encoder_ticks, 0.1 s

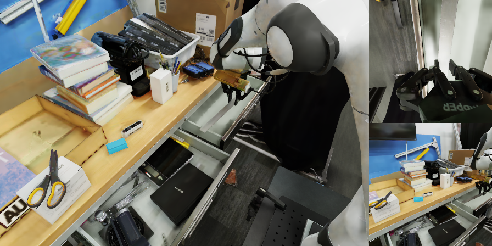R joints -3 33 -37 -110 27 136 37, 499 -380 316, 0 -1 -100, 100 -3 0, 26. Camera 200 377 935, 43 -58 -69, -80 -60 0
2015,2421,1630,798,2356,3598,2467,26

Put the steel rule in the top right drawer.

1874,2561,1668,1065,2367,3468,2416,0
